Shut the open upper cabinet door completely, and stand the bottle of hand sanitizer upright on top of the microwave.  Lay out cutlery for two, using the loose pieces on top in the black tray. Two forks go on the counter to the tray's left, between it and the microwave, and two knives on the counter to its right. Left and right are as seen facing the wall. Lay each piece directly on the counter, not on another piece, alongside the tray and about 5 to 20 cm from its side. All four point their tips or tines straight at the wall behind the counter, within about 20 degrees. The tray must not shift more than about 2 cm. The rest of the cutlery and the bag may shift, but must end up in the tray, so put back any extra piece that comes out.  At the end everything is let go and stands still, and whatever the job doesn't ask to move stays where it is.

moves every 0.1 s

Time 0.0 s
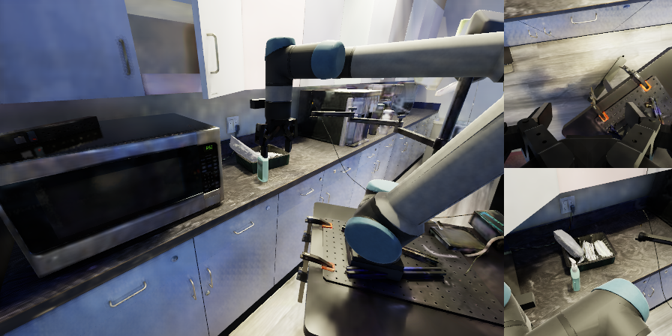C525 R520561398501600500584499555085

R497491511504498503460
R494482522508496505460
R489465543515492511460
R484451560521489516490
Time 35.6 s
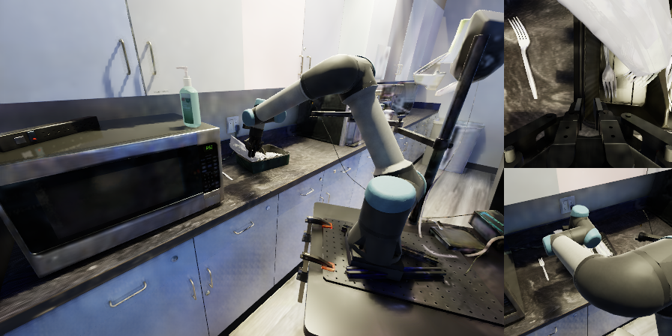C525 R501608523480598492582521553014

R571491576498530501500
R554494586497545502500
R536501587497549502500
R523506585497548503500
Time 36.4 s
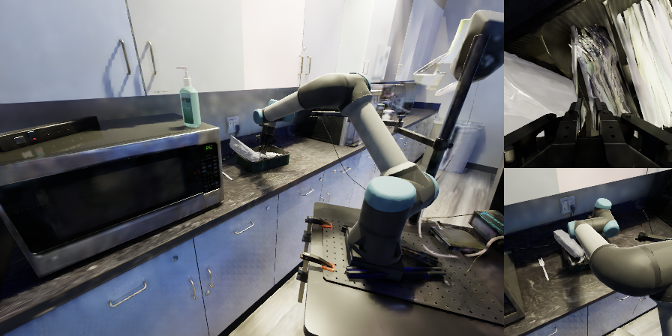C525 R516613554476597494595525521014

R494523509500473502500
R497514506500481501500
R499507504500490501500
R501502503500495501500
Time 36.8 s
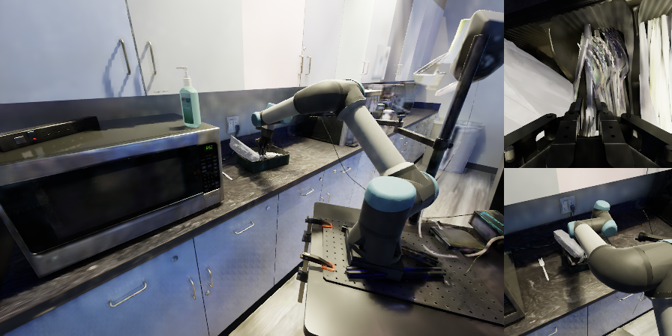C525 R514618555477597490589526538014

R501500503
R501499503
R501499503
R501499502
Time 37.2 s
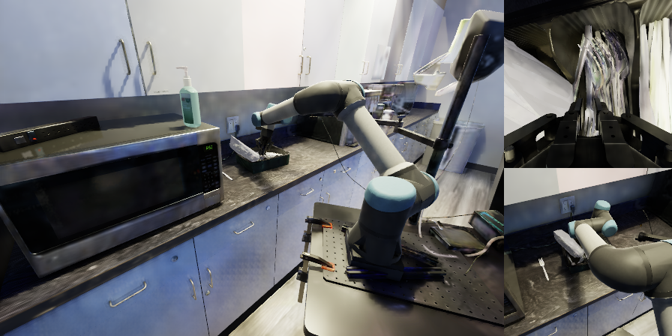C525 R515618556476597489588526540014

hold
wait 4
R497507500
R494515501
R494518501
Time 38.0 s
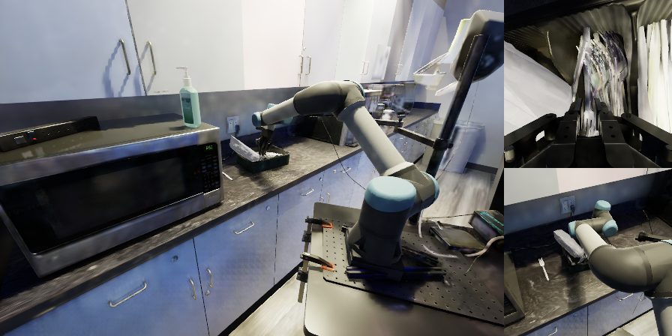C525 R514619556476596490588526539014

R493518500
R495514499
R496509498
R497506498
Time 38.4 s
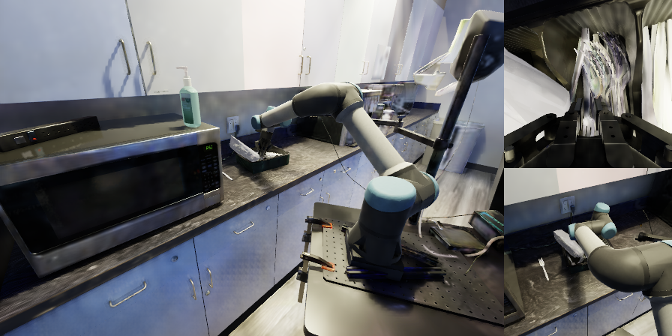C525 R514622557476596490588526539014

R497504498
R498503498
R498503498
R498502498
R498502498
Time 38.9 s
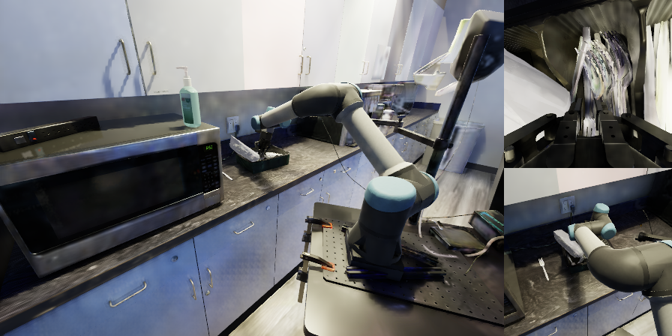C525 R513623556476596489588526539014

R499501499
hold
hold
hold
hold
R501500500
R501501501
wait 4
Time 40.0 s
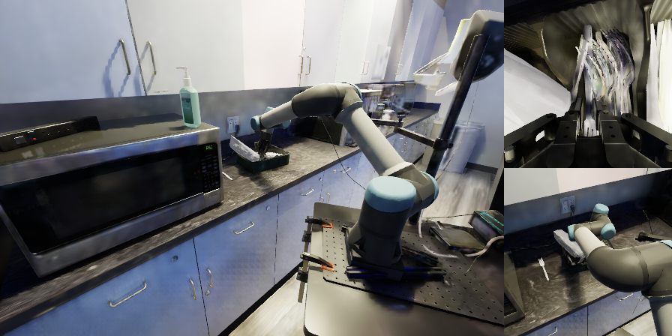C525 R513623556476597489588526540014

R500500501500501500486
R500500501500501500486
R500500501500501500486
R501499501
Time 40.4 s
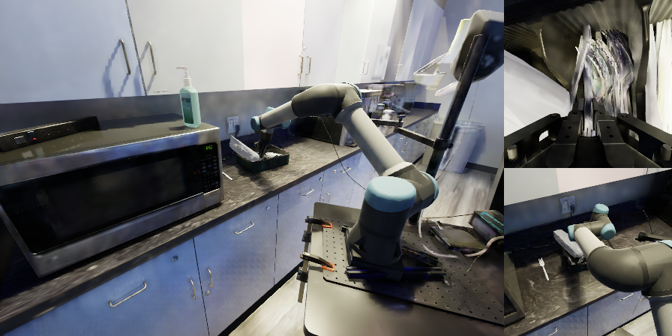C525 R513623556476597489588526539008

R504492498500501500492
R508484495500502500492
R516469494502512495492
R523454494504521490492
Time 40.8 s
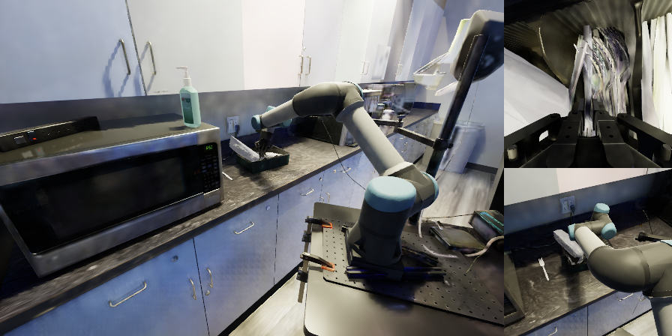C525 R515621556477597490590525536008

R524451497505527485492
R522452499505530482492
R515463499504523485492
R509474499503515490492
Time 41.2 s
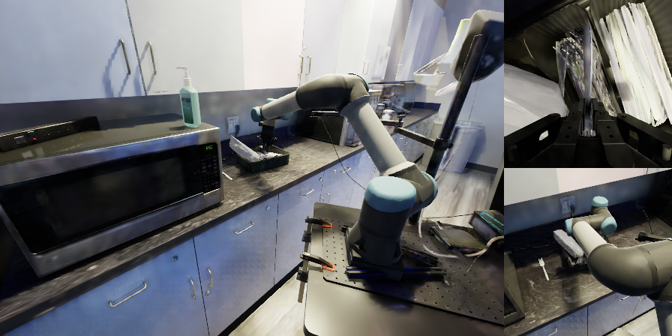C525 R520611555489599498598512515008

R504483499502508494492
R501488499501504497492
R499491499
R498492499
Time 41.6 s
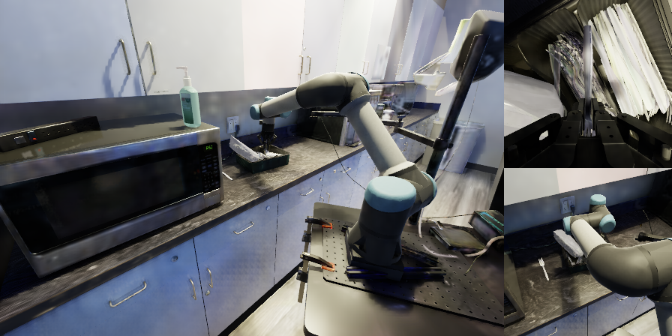C525 R521609555493600499599507510008

R498493499
R498495499
R498497499
hold
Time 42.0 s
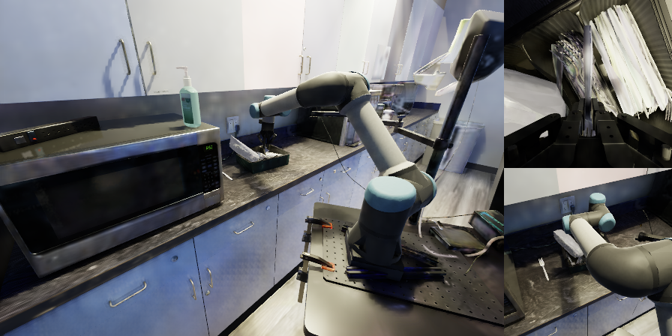C525 R521607555493600499599507510008

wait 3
R501502500
R501502500
R501502500
R501502500
R501502500
hold
R497499492500510500493
R493497484500519500493
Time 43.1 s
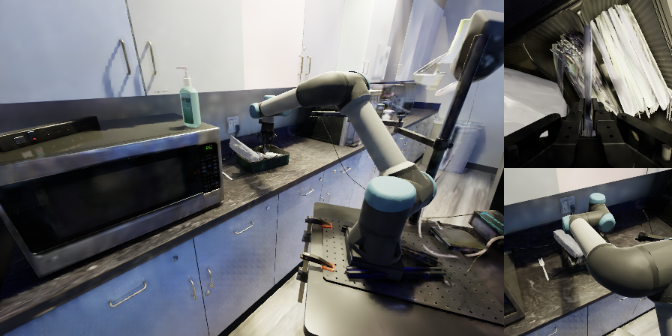C525 R521608555492600499599508508008

R485491468500537500493
R478486455500552500493
R472483445500565500493
R468481439500573500493
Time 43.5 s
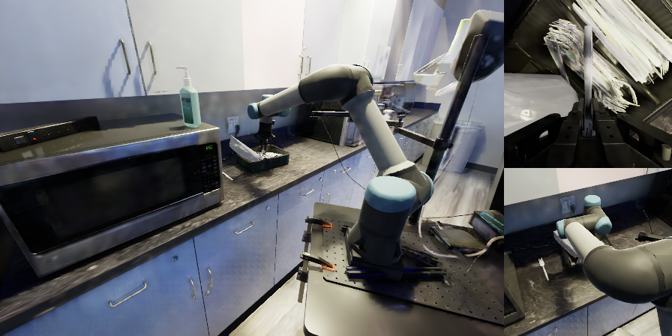C525 R516605545493600502595507470008

R463483438500577500493
R458485439500579500493
R450490442500581500493
R443494445500583500493
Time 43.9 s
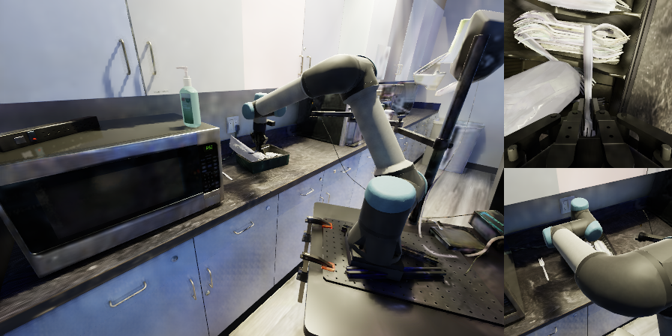C525 R507602532496600505561507421008

R435499449500585500493
R428503451499587499493
R422508454499589500493
R418513456498591500493
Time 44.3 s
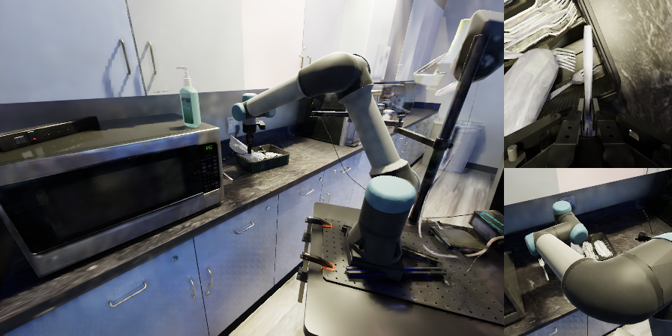C525 R494603522499600506505506400008

R420528468498585503493
R423542479498579505493
R433556494500567508493
R443567506501554510493
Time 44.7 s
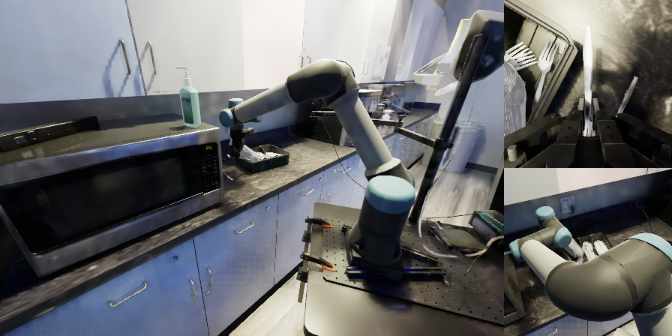C525 R478610517499600505447504415008

R457566514502539510493
R468561517503528509493
R479548514502517507493
R486537509502510504493
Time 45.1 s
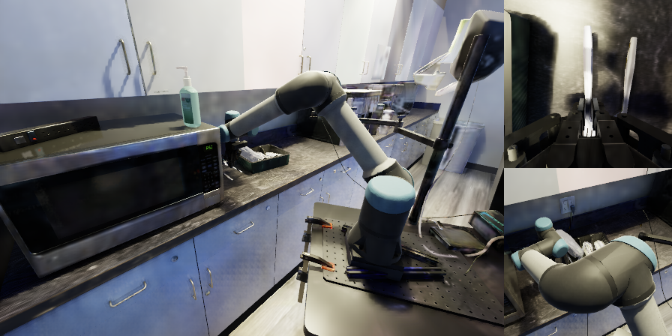C525 R469624520494599508426501433008

R492524505501506502493
R495515503500503501493
R498510501500502500518
R499506500500501500518
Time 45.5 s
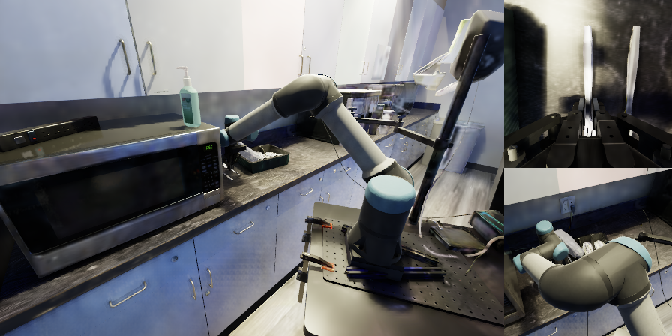C525 R468628521492599509424500435008

R499504500500500500518
R499503500500500500518
R499503500500500500507
R499503500
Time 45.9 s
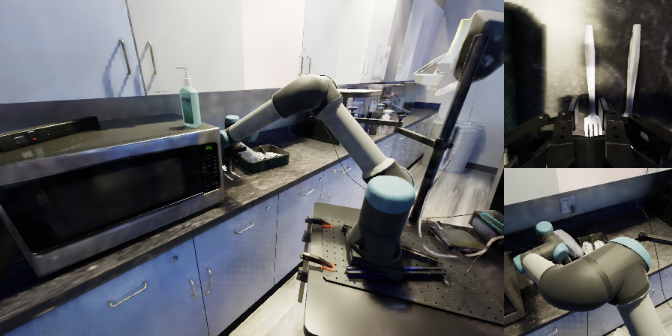C525 R468629521492599509424500435025

R500501500
R500500500
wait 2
R502486498500497500500
R504473497500493500500
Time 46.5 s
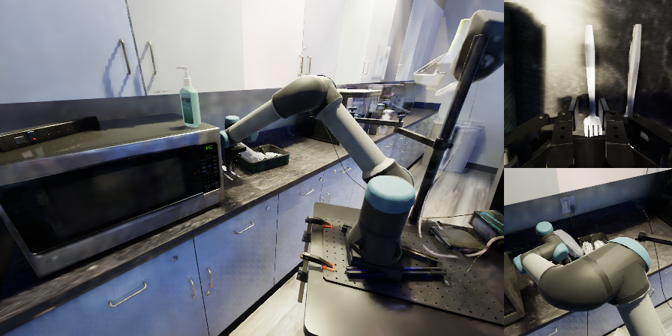C525 R468629521492599509424500435025

R518460491501475501500
R531451485501458502500
R544446481501441503500
R554444479501431503500
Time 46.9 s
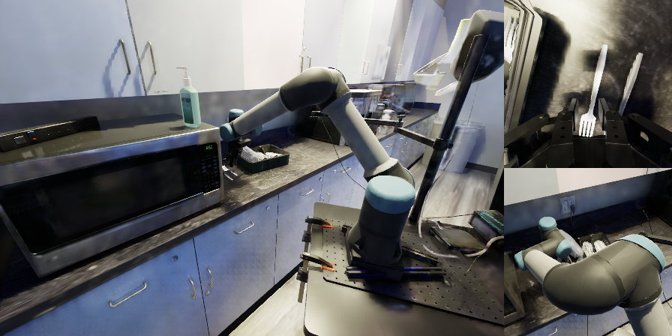C525 R474619518489599507447500415025

R565449489501424503500
R574455498501421503500
R585466516501420503500
R595475530500418503500
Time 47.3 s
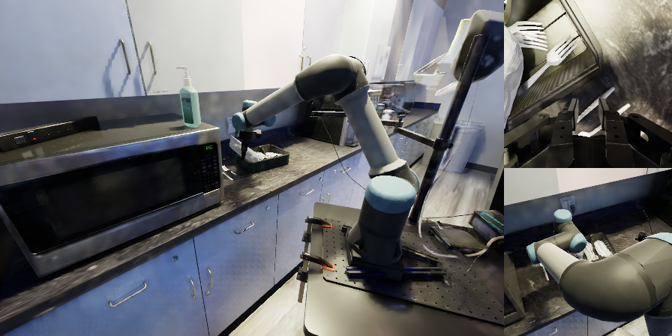C525 R489610517485599499506500400025

R598484545500416503500
R600490556499414503500
R593497569498411504500
R588505579497407504500
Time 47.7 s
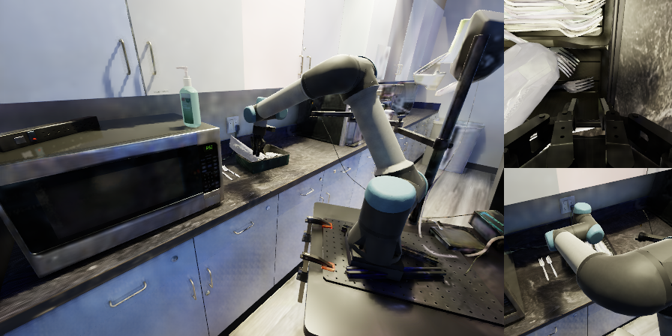C525 R507607526487599490559500419025

R581512588495404504500
R576518596494401504500
R569522595493399503500
R563524592492397502500
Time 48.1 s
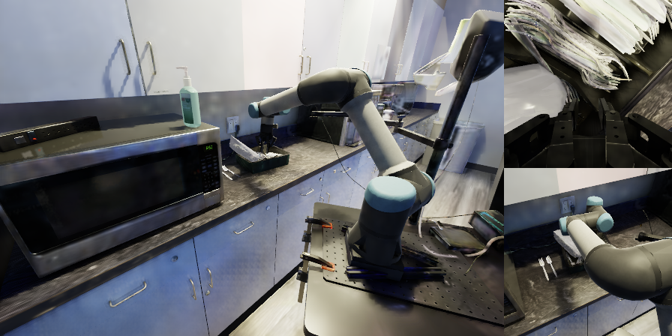C525 R520609542494598482594499467025

R552524575493404501500
R542522559494411500500
R532518542495430500500
R522513527496449500500
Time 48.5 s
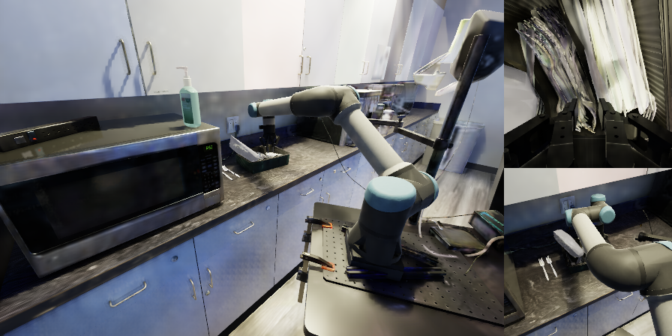C525 R529614556507598479595500530025

R515508516497468499500
R509504508498483499500
R506502504499492500500
R504501502499497500500
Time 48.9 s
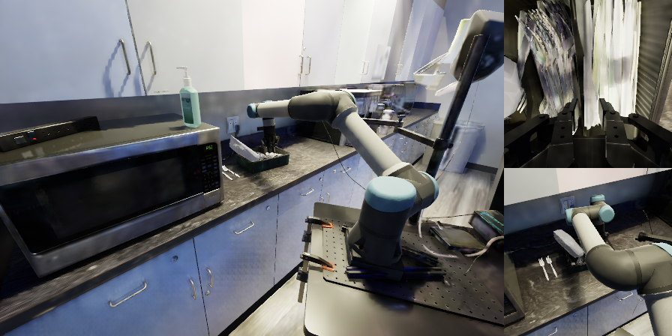C525 R531615559512597479587500549025

R503500502
R503500501
R502500501
hold
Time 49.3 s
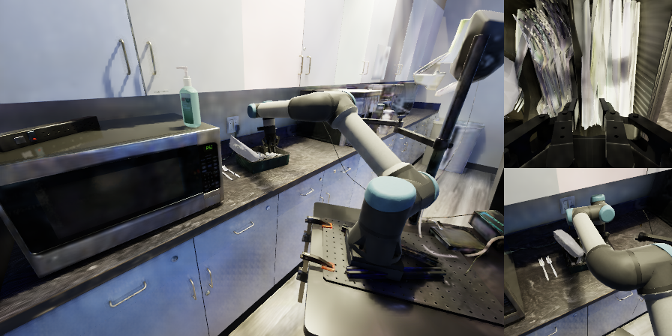C525 R532615559512597479587500549025

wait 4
R499507498
R499514497
R500517496
R500517496
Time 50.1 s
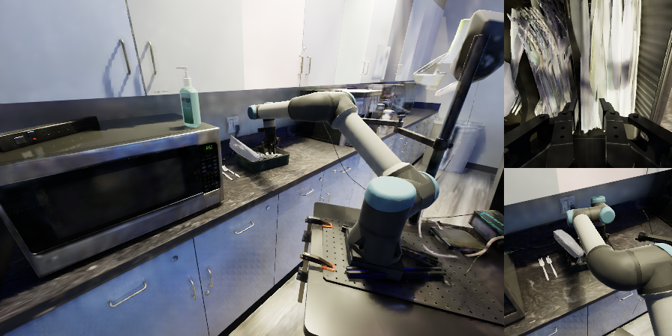C525 R532618559512597479587500549025

R500512496
R499507497
R499503498
R499500499
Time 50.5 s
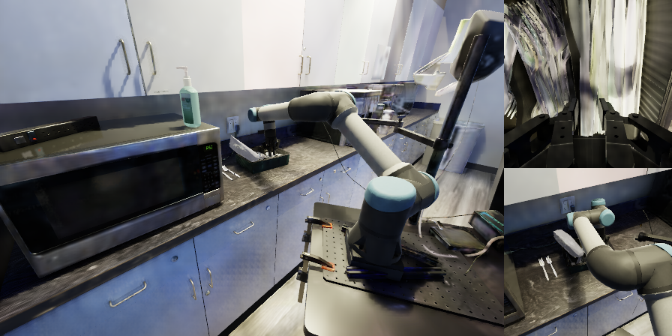C525 R533621558512597478587500549025

R498499499
R498498499
R498498499
R498498499
R499498500
R499498500
R500498500
hold
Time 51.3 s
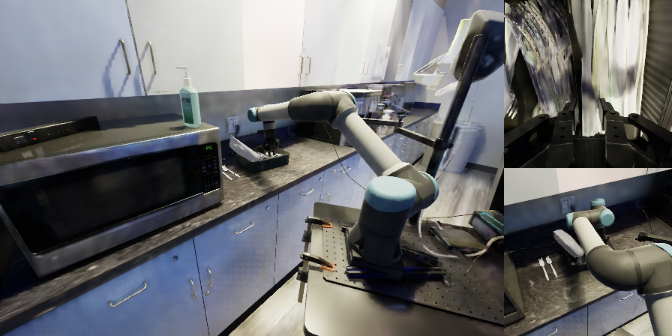C525 R532621558512597479587500549025

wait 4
R500501501
R500502501
R500503501
R500503501
R500503501
R500502500
R500503500500500500475
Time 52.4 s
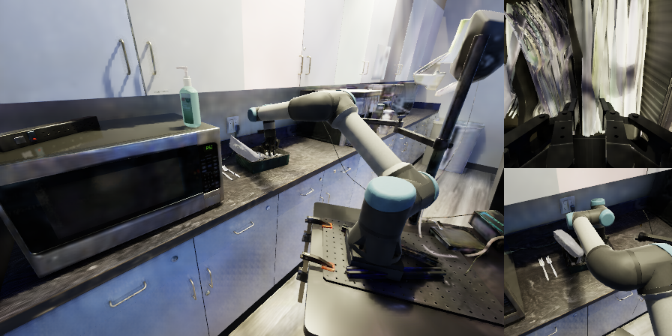C525 R532620558512597479587500549025

R500503500500500500475
R500503500500500500475
R501502500
R501496499501500500484
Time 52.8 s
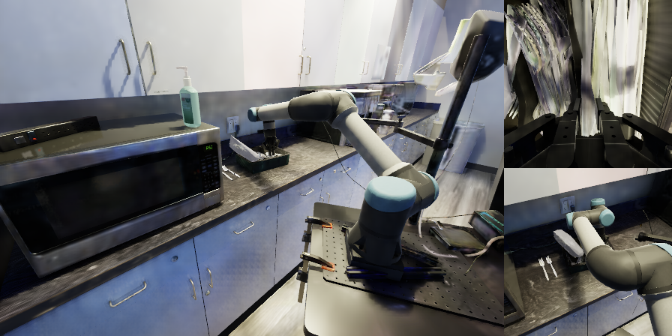C525 R532620558511597479587500549016

R501490499502500500484
R501479499508500504484
R501468498515500508490
R501462499519500510490
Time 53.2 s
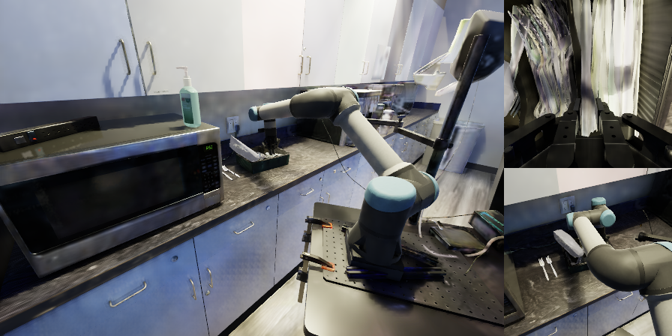C525 R533618558509598484587500549016

R500460498520500512490
R500467498516500509490
R500476498511500506490
R500484499506500504490
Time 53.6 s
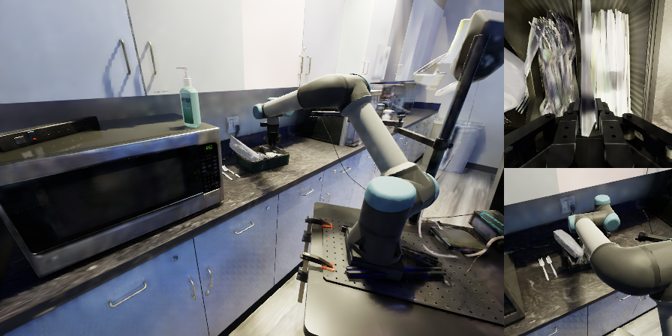C525 R533611558501600498587500549016

R500489499503500502490
R499492500
R499493500
R500494500
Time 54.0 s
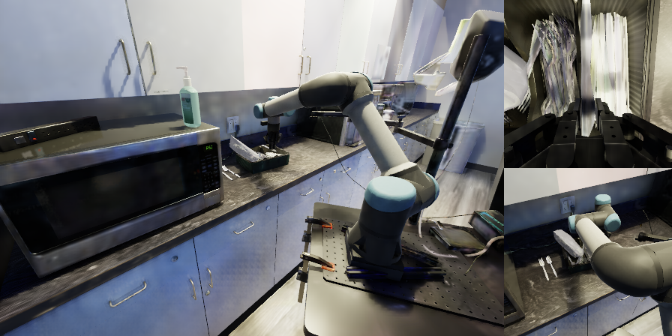C525 R533609558500600500587500549016

R500495500
R500497500
hold
hold
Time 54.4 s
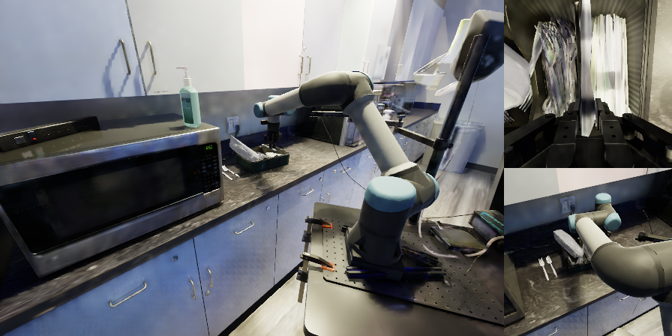C525 R533608558500600500587500549016

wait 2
R505500504500511500490
R510499508500521500490
R519497515500539500490
R526497521500554500490
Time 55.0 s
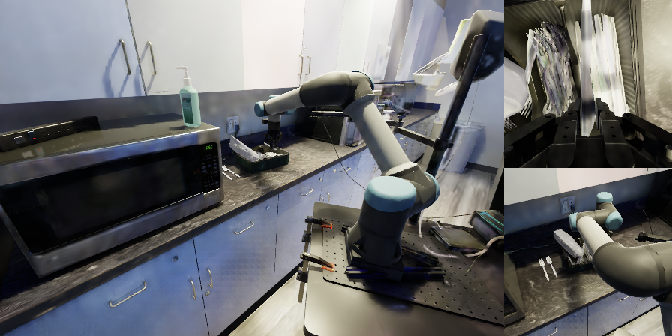C525 R534607559500600500594500535016

R532497526500565500490
R535497529499572500490
R537499531499576500490
R538500532499578500490
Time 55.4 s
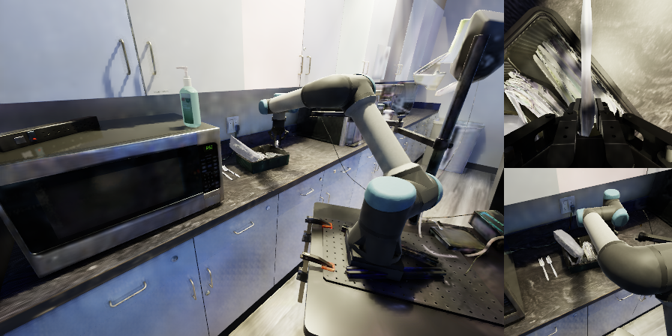C525 R542605566499600500598501478016

R537503533499579500490
R536506535499579500490
R535510537499579499490
R534514539499579499490
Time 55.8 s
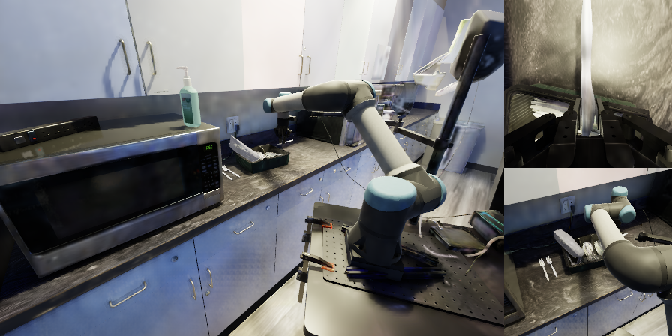C525 R550605574500600500564501423016

R533517541499579499490
R532520541499579499490
R528530537499579499490
R524539532499579500490
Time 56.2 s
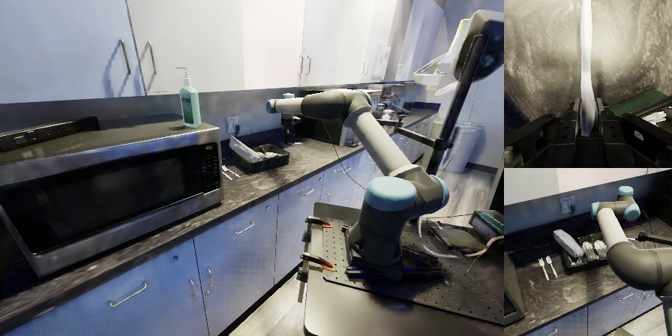C525 R557608584500600500503500400016

R517552524500577500490
R511561517500576500490
R506560511500565500490
R504555508500555500490
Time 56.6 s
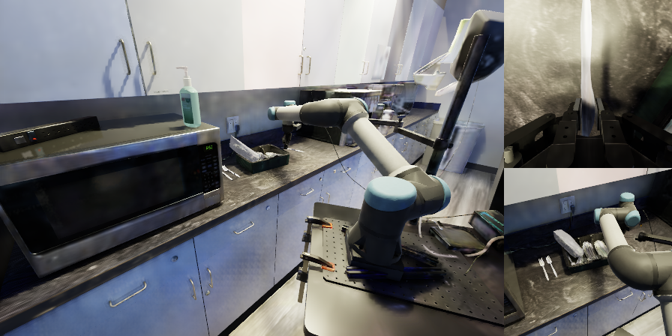C525 R560620589500600500444500417016

R503546504499538500490
R503537502499524499490
R503527501499514499490
R503520500499507499490
